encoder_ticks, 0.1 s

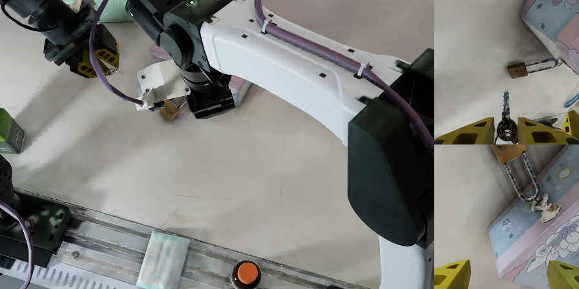R joints 60 116 96 -58 16 -65, 265 47 108, 34 4 -94, 79 54 31, 53. L joints 2 91 58 -59 37 -30, 259 212 101, -1 -60 -80, 55 -67 49, 14. Camera -92 -70 701, 40 11 -91, 28 -96 0
2727,3365,3144,1390,2231,1314,53,2069,3086,2712,1371,2472,1709,14

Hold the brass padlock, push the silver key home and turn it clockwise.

2776,3477,3252,1288,2294,1239,52,2143,3198,2844,1242,2586,1823,11
